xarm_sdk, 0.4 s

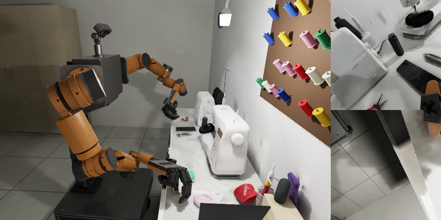R 435 -471 22, 10 -29 -95, -30 90 -31, 70, tips -99 -74 149, -117 -142 154, -94 -162 152, -38 -90 42, -19 -109 34. L 392 262 125, 67 3 -74, 5 -100 0, 44, tips -97 76 147, -100 121 152, -75 138 149, -37 91 42, -19 109 34. Camera 456 -1215 715, -10 93 -34, 99 10 0
right.set_servo_cartesian([435.0, -471.1, 22.0, -161.9, 0.0, -161.6])
right.set_gripper_position(398)
right.move_thumb(-99.3, -73.9, 149.2)
right.move_index(-117.5, -142.1, 154.1)
right.move_middle(-93.8, -161.8, 151.8)
right.move_ring(-37.6, -90.4, 41.7)
right.move_little(-18.9, -109.0, 34.4)
left.set_servo_cartesian([391.8, 262.0, 125.0, -180.0, -42.0, 2.8])
left.set_gripper_position(246)
left.move_thumb(-97.1, 76.2, 147.1)
left.move_index(-100.0, 121.1, 151.7)
left.move_middle(-75.4, 137.7, 148.8)
left.move_ring(-37.2, 90.7, 42.0)
left.move_little(-18.9, 109.3, 33.8)

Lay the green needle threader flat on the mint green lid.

right.set_servo_cartesian([430.0, -483.8, 21.8, -161.9, 0.1, -165.8])
right.set_gripper_position(397)
right.move_thumb(-99.3, -73.6, 149.4)
right.move_index(-117.2, -141.5, 153.4)
right.move_ring(-37.8, -90.7, 41.6)
right.move_little(-18.9, -109.1, 34.8)
left.set_servo_cartesian([391.9, 261.9, 124.8, -180.0, -42.0, 2.9])
left.set_gripper_position(244)
left.move_thumb(-97.4, 76.7, 146.6)
left.move_index(-100.4, 121.7, 151.9)
left.move_middle(-75.8, 138.3, 148.9)
left.move_ring(-36.9, 90.7, 42.7)
left.move_little(-19.0, 109.4, 33.7)
